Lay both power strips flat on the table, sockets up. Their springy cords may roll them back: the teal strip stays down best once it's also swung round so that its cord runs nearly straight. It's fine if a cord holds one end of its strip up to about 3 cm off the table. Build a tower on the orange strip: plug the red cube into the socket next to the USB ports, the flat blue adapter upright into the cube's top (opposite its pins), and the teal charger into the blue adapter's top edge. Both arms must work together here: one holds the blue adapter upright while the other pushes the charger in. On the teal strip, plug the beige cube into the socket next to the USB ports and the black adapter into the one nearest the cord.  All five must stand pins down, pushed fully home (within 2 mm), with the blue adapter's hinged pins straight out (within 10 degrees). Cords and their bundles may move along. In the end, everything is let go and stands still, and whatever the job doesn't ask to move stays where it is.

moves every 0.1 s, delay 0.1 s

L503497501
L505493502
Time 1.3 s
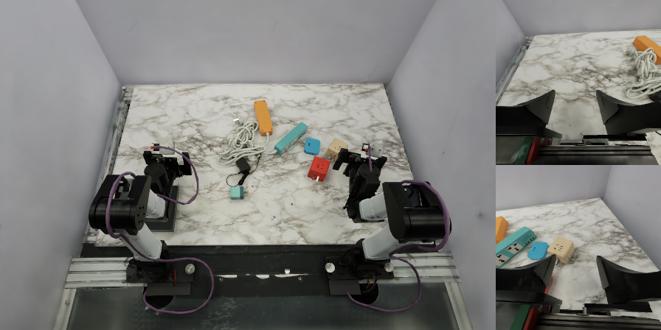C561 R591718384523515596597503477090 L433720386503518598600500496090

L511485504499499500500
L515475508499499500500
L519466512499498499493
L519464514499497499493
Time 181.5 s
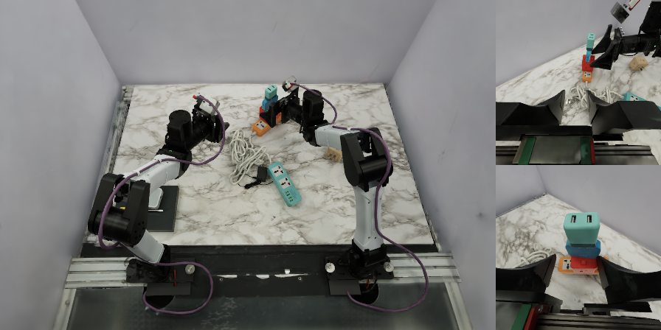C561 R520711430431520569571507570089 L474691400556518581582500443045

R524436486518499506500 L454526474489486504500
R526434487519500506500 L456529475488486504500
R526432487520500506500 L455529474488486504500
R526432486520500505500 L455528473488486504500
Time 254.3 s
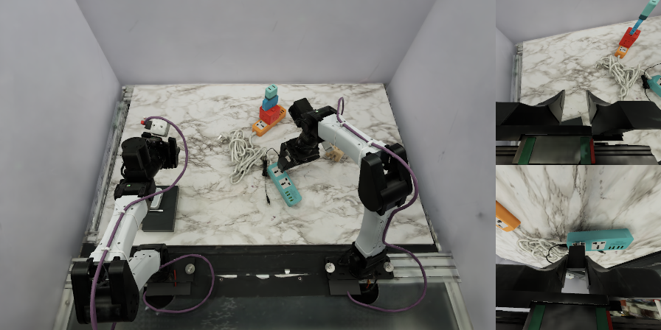C561 R530718374485599507539512409036 L437694378522535591597500477045

R501509498
R501507498
R501504499
R501502499
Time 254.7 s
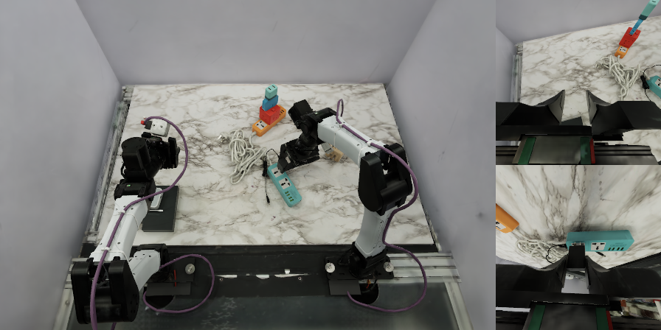C561 R530720374485599507539512409036 L437694378522535591597500477045

R501502499
R501501499
hold
hold
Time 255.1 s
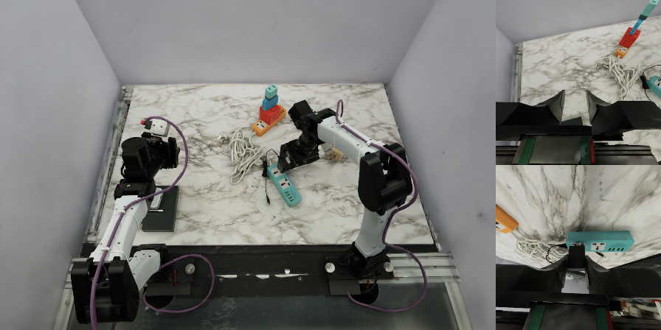C561 R530720374485599507539512409036 L437694378522535591597500477045

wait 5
R500497498
R500494498
R501490498
R501487498
R502483498
R501480499
R500480502
R499481503503500502490
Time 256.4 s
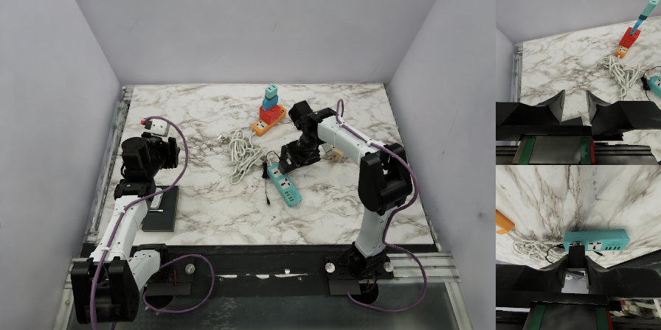C561 R531719372487599504539509408036 L437694378522535591597500477045

R498482504504500502490
R498483505504500502490
R497483504504499502490
R498483504504500502490
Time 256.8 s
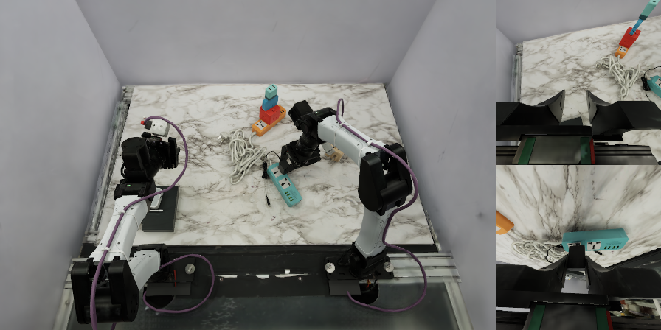C561 R531719372487599503539508408036 L437694378522535591597500477045

R497484504504500502490
R498486505504500502490
R498489504503500502490
R499493503
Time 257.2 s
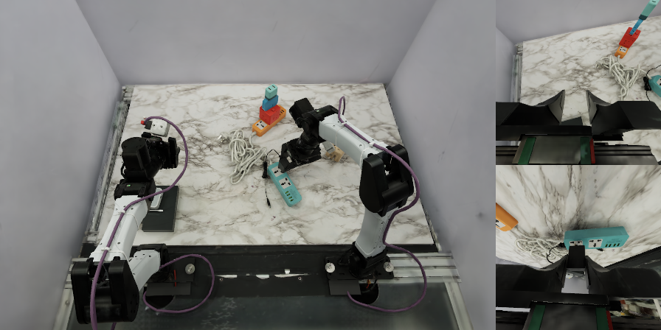C561 R530715373485599506539511409036 L437694378522535591597500477045

R499498501
hold
hold
hold
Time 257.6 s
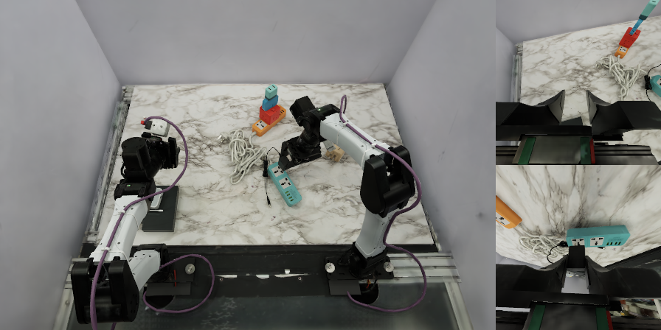C561 R530715373485599507539512409036 L437694378522535591597500477045

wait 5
R497503499500498499490
R495504498500496497490
R495504498500496497490
R496504498500496497490
R500507499499497497490
R503509499498498496490
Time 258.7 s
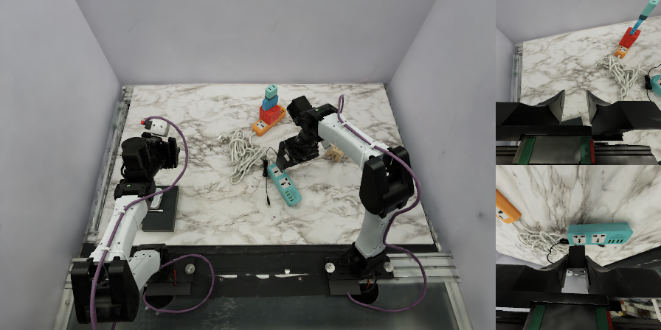C561 R528714373485599508542513410036 L437694378522535591597500477045

R503509500499498496490
R503509500499498496490
R503509500498498497490
R502507500
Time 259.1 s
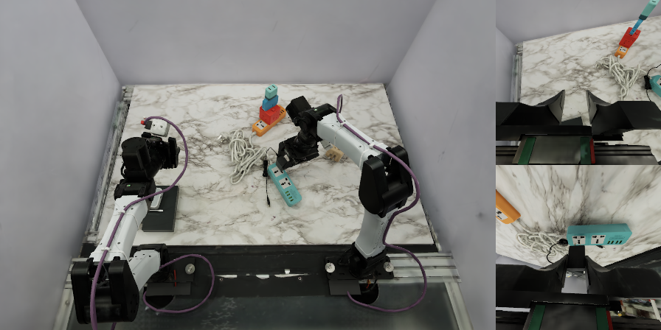C561 R529715373487599507543512410036 L437694378522535591597500477045

R501504499
hold
hold
hold
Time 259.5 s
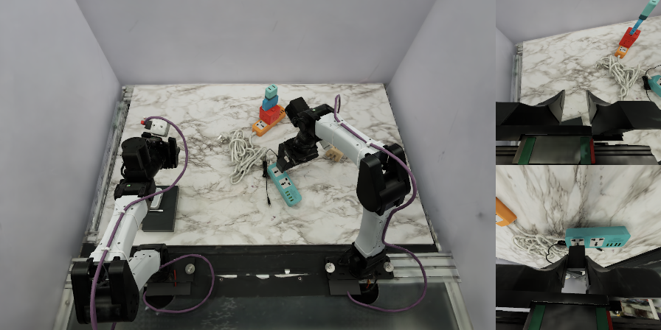C561 R529716373488599506544510411036 L437694378522535591597500477045

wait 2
R500499500
R500500500
R501500501
hold
R501501501
hold
R501501501501501500490
hold
R501503501
R501504501
R501506501
R501509500
R500511501
R500514501
R500513502
R500513502
R500512501
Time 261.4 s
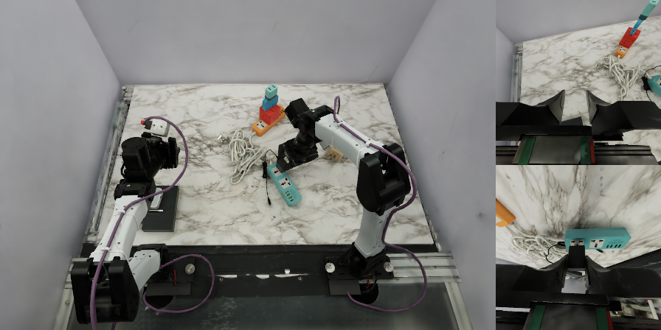C561 R529717373488599506544511411036 L437694378522535591597500477045

R501511501
R501511500
R501510500
R501511500
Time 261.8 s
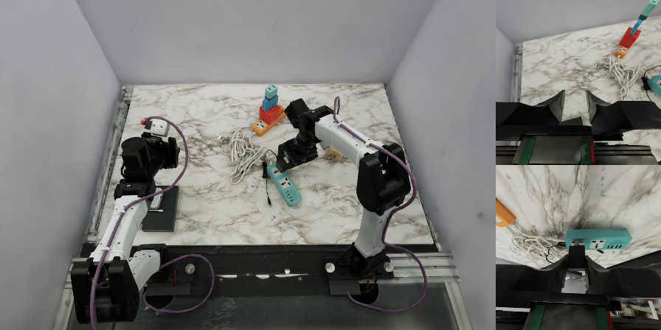C561 R529718373488599507544511411036 L437694378522535591597500477045

R501509500
R501507500
R501504500
R501502499
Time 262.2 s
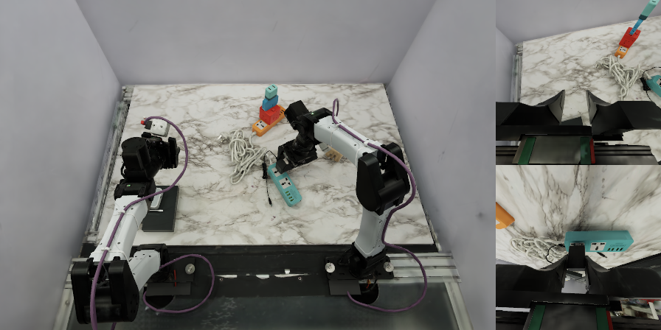C561 R529720373488599507544512411036 L437694378522535591597500477045

hold
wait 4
R501502500498500499490
R500503501497500498490
R499506503494500497490
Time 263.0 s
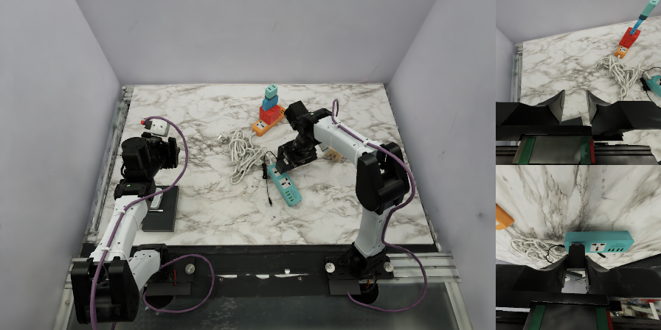C561 R529721373488599506544510411036 L437694378522535591597500477045

R498505505493500495490
R498504505492499495490
R499505504493499495490
R501506502495500495490
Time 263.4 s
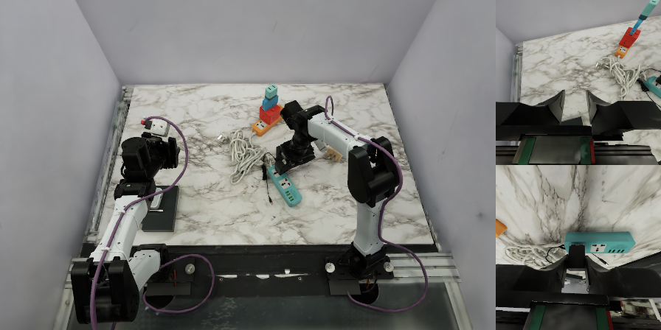C561 R528725375492600498544501410036 L437694378522535591597500477045

R503507500497500496490
R505510499498501496490
R507513499498501496490
R507515499497501496490
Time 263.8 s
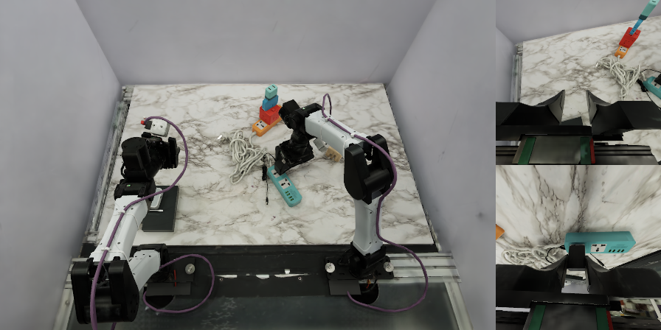C561 R528725375493600496543499410036 L437694378522535591597500477045

R508517498497501495490
R510519497497501494490
R512522496496501493490
R514525495496500492490
R515528494495500491490
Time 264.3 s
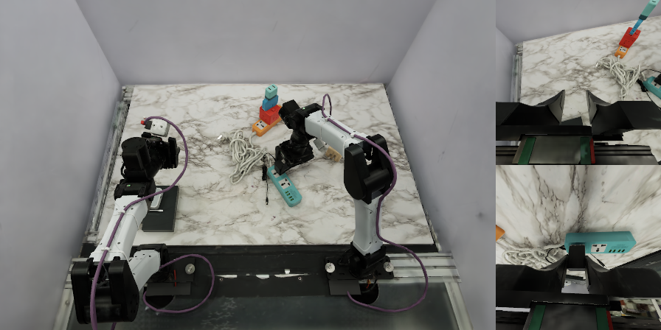C561 R528725375493600496543499409036 L437694378522535591597500477045

R515528494495500491490
R515527494495500491490
R511520497497500494490
R507513499498500496490
R507513498498500496490
R507514498498500496490
R507514498498500496490
R507514498498500496490
R507514498498500496490
R507514498498500496490
R507513498498500496490
R507514498498500496490
R507514498498500496490
R507513498498500496490
R507513498498500496490
R507514498497500496490
R507513498498500496490
R508515497498501495490
R510517495499503494490
R511520494498503493490
R513523493498502491490
R515526493496501490490
R517529491495500489490
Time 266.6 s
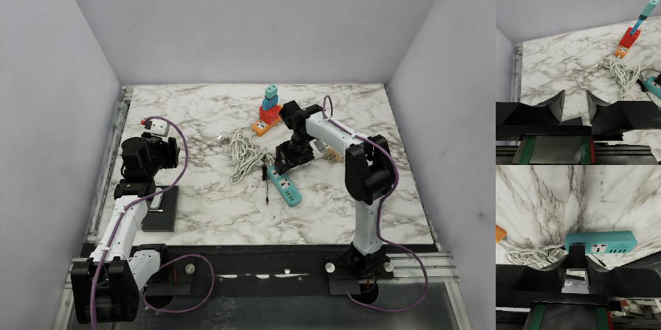C561 R528725375493600497540500408036 L437694378522535591597500477045

R516529492495499489490
R516529492496499489490
R512521494497499492490
R508514496498499494490
R508515496498499494490
R508515496498499494490
R508515496498499494490
R508515496498499494490
R508515496498499494490
R508515496498499494490
R508515496498499494490
R508515496498499494490
R508515496498499494490
R508515496498499494490
R508515496498499494490
R508515496498499494490
R508515496498499494490
R509516496498499494490
R509517496498499493490
R512522494497499491490
R515527492496499490490
R518532490495499488490
R521537488493499486490
R521537488493499486490
R521536488493499486490
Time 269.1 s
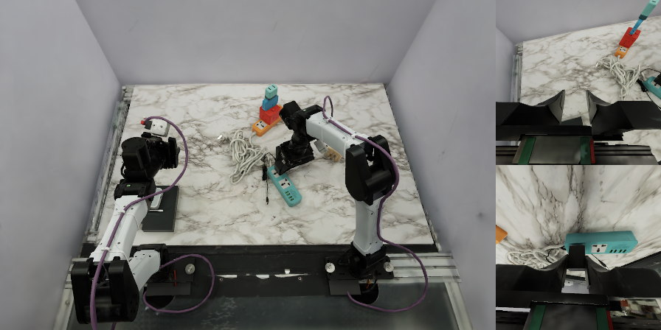C561 R528726375493600498539501408036 L437694378522535591597500477045

R514525492496499490490
R507514496498499494490
R508514496498499494490
R508514496498499494490
R508515496498499494490
R508515496498499494490
R508515496498499494490
R508515496498499494490
R508515496498499494490
R508515496498499494490
R508514496498499494490
R508515496498499494490
R508515496498499494490
R508515496498499494490
R508515496498499494490
R510516496496500498490
R512518496495501502490
R515522495494501500490
R516525493494500497490
R517525492494498493490
R519529490494497490490
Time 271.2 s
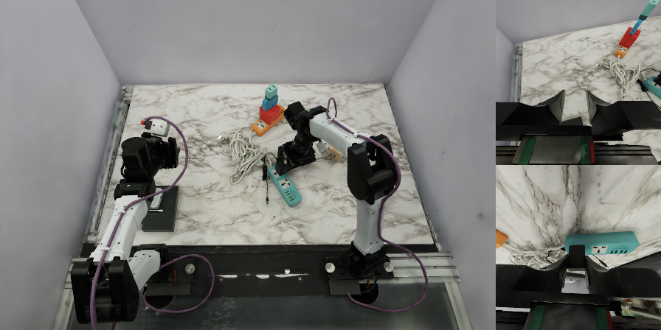C561 R529727375488599496536500407036 L437694378522535591597500477045

R519529490494497490490
R519528490494497490490
R513520494496497494490
R507511496498497497490
R507511496498497497490
R508511496498498497490
R508512496497498497490
R508512496498498497490
R508512496498498497490
R508512496498498497490
R508512496498497496490
R508512496498497496490
R508512496498497496490
R508512496498497496490
R508512496498497496490
R508512496498497496490
R508512496498498496490
R505506498499499498490
R502500499499500500490
R502501499499500500528
R502501499499500500528
R502501499500499500527
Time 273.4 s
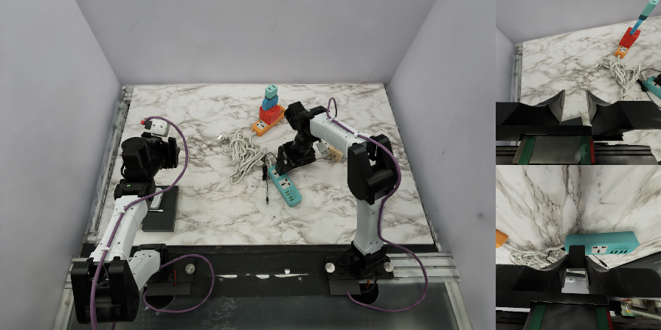C561 R530727375488599494536499407060 L437694378522535591597500477045

R500498502
R499495503
R499494503
R499494503
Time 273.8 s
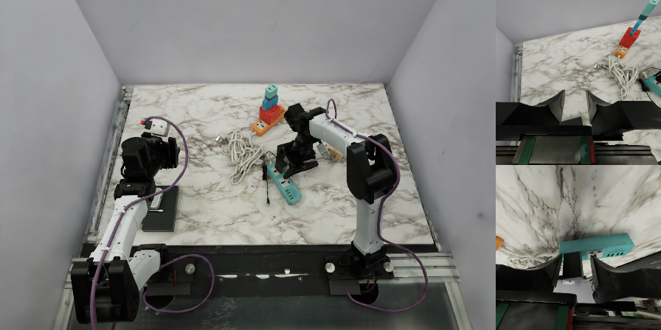C561 R530728374489599494536498407063 L437694378522535591597500477045

R500484504
R501474503
R502460503
R502448503
R502455500
R503467496
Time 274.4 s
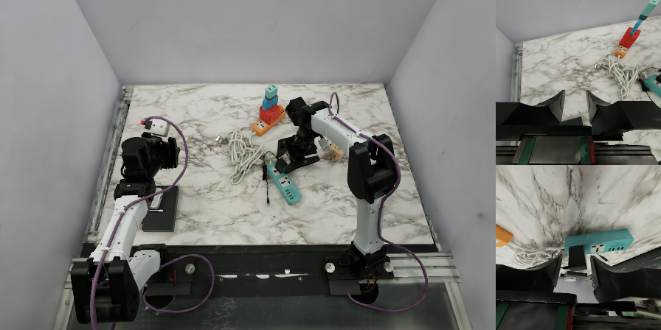C561 R530720377488599496536501407063 L437694378522535591597500477045

R503479492
R502485493
R501485496
R500485497
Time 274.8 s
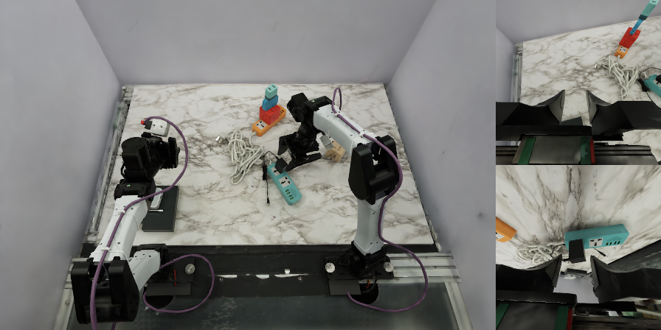C561 R531718376489599494536498407063 L437694378522535591597500477045

R499486499
R499487500
R499492501
hold
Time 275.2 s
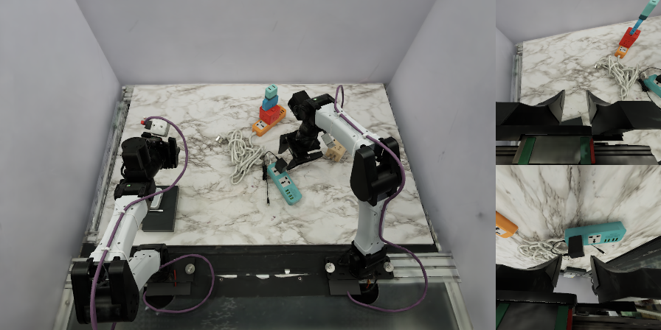C561 R531714376488599496537501407063 L437694378522535591597500477045

R500502500
R499503500
R499503500
R499503500
R499503500
R499503500
R499503500
R499503500
R500503500
R510499505500497499507
R520495509500494498507
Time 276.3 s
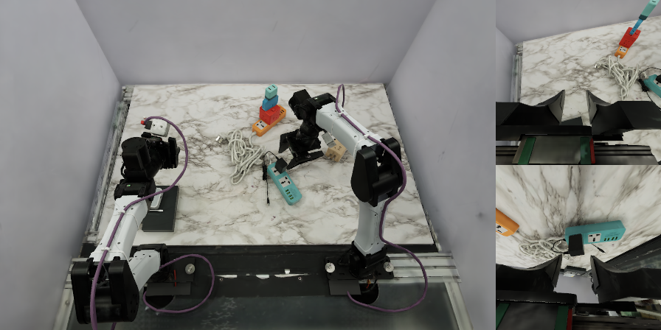C561 R531714376488599496537501407064 L437694378522535591597500477045

R533493515501490497514
R541492517501487496510
R546496515499485495507
R535501507498486495500
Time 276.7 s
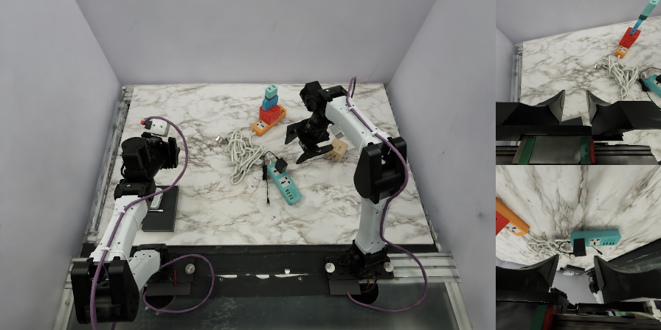C561 R541710382487599499543505410078 L437694378522535591597500477045

R536504506498485494500
R538506506498484494500
R544506512499483493500
R538507511500486494500
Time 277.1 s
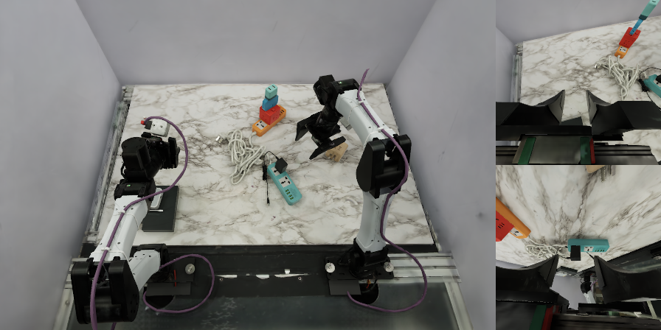C561 R551709386489599498554504416078 L437694378522535591597500477045

R539509510500486494500
R539510509499484494500
R543511514500483494500
R537511512500486494500
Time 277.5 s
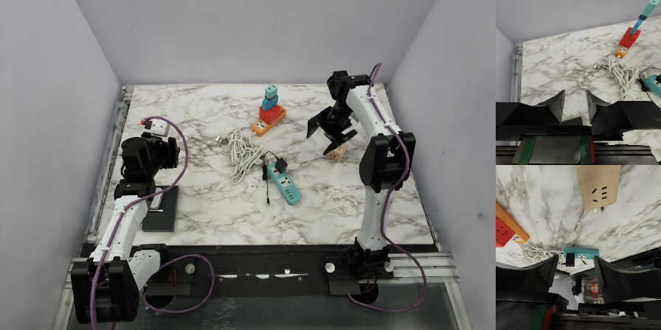C561 R562710390492600500563505423078 L437694378522535591597500477045

R537514510499486494500
R533514508499486494500
R532515511500486495500
R532516510500488495500
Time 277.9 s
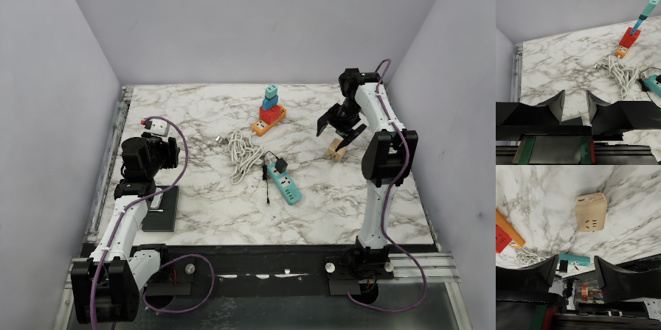C561 R571713394495600500572503430078 L437694378522535591597500477045

R528514509500490495500
R522512510501492495500
R518511510501493496500
R515510509501494496500
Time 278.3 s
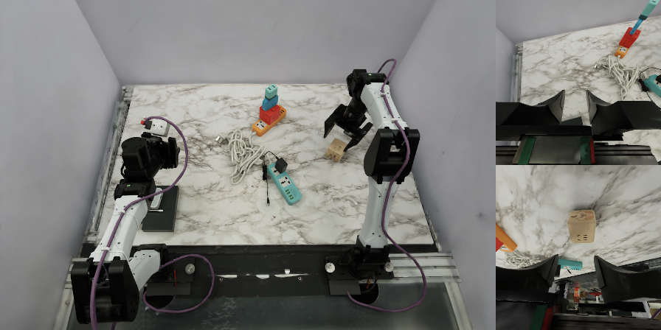C561 R577716395496600498576502436078 L437694378522535591597500477045

R515510508501495496500
R515510508501496496500
R514510509501496496500
R514511510502496496500
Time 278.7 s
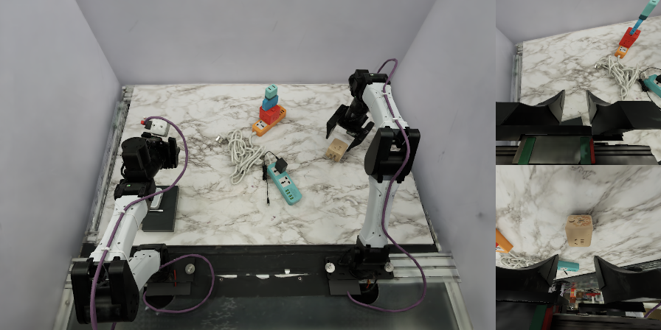C561 R580717395497600498579501438078 L437694378522535591597500477045

R512509509502497497500
R510508507501498497500
R508507506501499497500
R506507505501499497500
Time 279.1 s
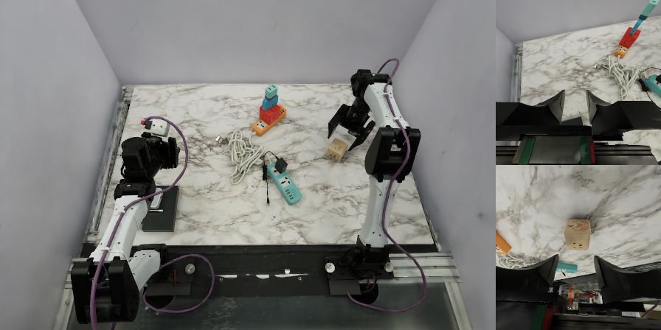C561 R581718396497600499580502440078 L437694378522535591597500477045

R505506505501499497500
R506506505501499497500
R505506504
R504505503
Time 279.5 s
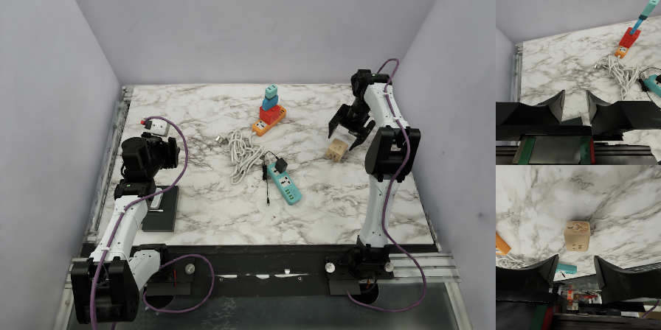C561 R582719397499600500580501441078 L437694378522535591597500477045

R502503502
hold
hold
hold
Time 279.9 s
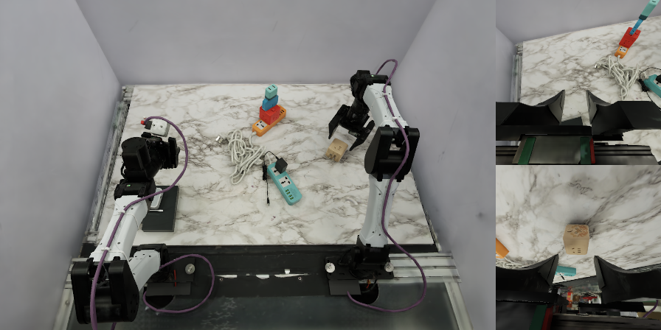C561 R583720398500600500581500441078 L437694378522535591597500477045

hold
R500502500
R500506500
R500512500
R499519499
R499525497
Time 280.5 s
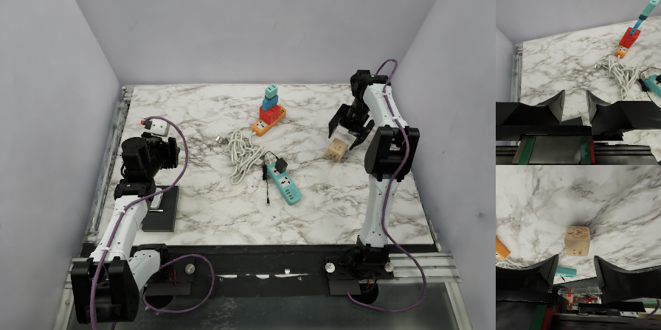C561 R583722399500600501581501441078 L437694378522535591597500477045

R499525496
R499520498
R499518498
R499516499
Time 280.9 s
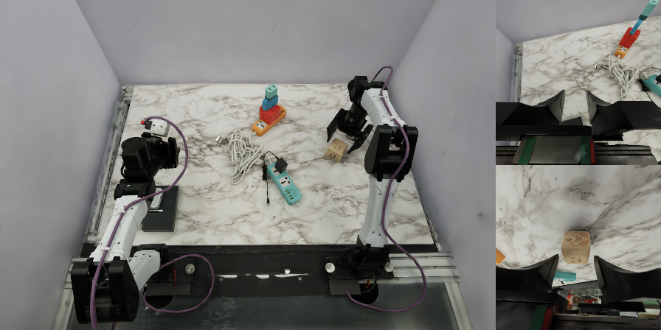C561 R583727398500600501581501441078 L437694378522535591597500477045

R499516497
R499516496
R499514495
R499515494497500500500
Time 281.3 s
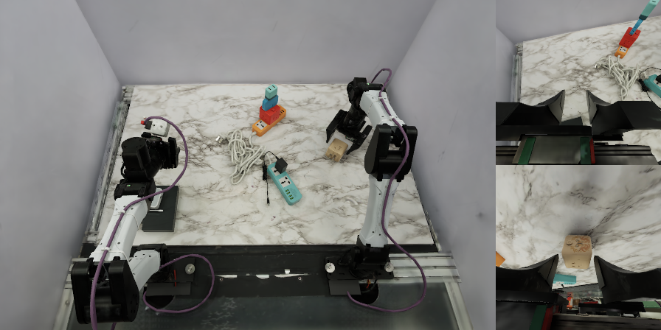C561 R583729399500600502581501441078 L437694378522535591597500477045

R499516495497500500500
R499515494497500500500
R499513494497500500500
R499510493497500500500
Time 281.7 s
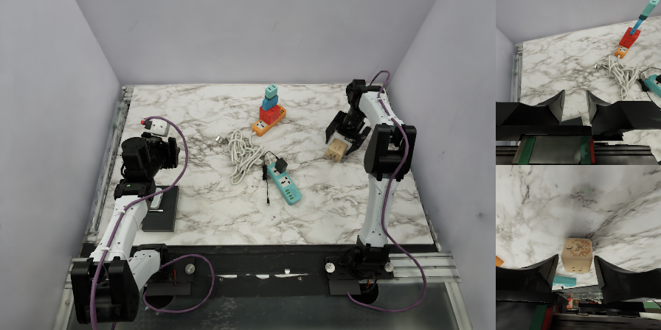C561 R583731399500600502581501441078 L437694378522535591597500477045

R499508493497500500460
R499508493497500501460
R499507493497500501460
R499507493497500501460
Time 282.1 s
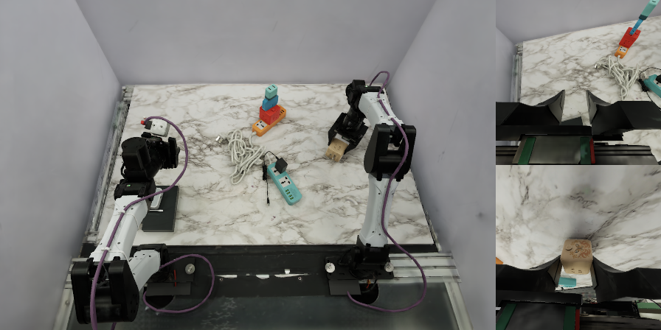C561 R583732399500600502581501441058 L437694378522535591597500477045

R499507493497500501460
R499507493497500501460
R499507493497500501490
R499507493497500501490
R499507493497500501490
R499507493497500501490
R499507493497500501490
R499507493496500501490
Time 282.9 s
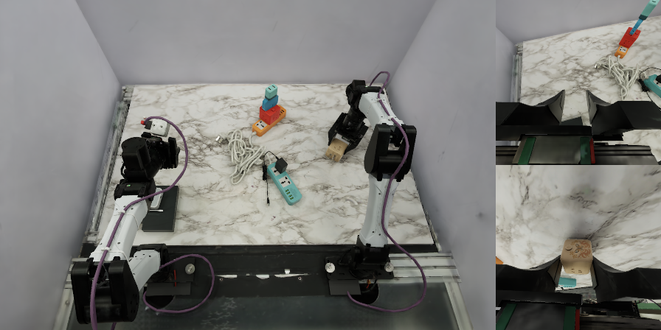C561 R583732399500600503581501441058 L437694378522535591597500477045

R499507493496500501490
R499507493496500501490
R499507493496499501490
R499507493496500501490
R499507493496500501490
R499507493496500501490
R499507493496500501490
R499501493496500501490
R499494493496500501490
R499488493497507501490
R500483494497514501490
R501481494497521501490
R502480497499527501490
R502480500501530500490
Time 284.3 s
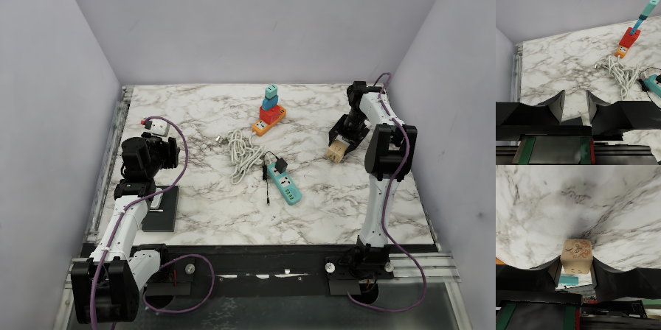C561 R583731397500600499573499432058 L437694378522535591597500477045

R501480501502531500490
R500479500502531500490
R500479499502532500490
R502479499503532500490
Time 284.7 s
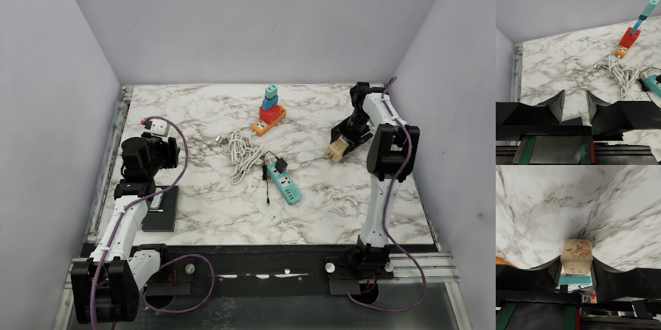C561 R584731397500600497553498415058 L437694378522535591597500477045

R503480500503532500490
R503483502504532500490
R503487504504531499490
R501490505505523499490
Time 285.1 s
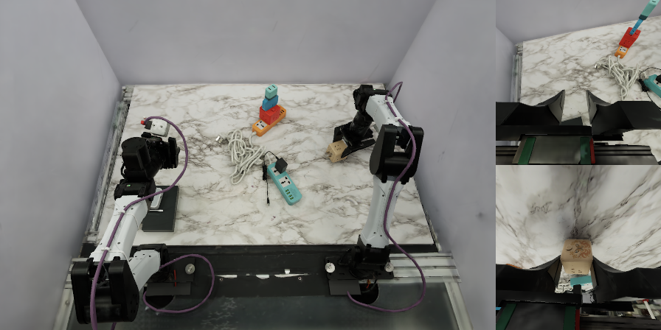C561 R584731396499600496529497404058 L437694378522535591597500477045

R501492505504516499490
R502495505504510499490
R502495504503507499490
R502497503503506499490
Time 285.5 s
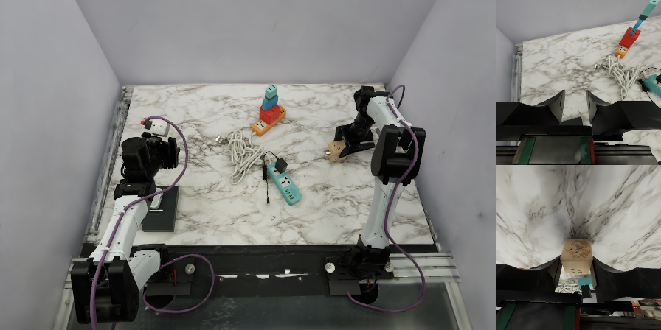C561 R584731396499600497520497402058 L437694378522535591597500477045

R502500503502505500490
R502500503502504500490
R502499503502504500490
R502499503502504500490
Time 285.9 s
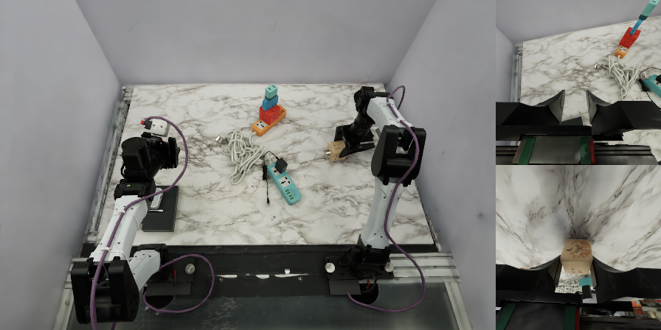C561 R584731396499600498519498402058 L437694378522535591597500477045

R502499503502504499490
R502499503502504499490
R502499503502504499490
R502499503501504499490
R502499503501503500490
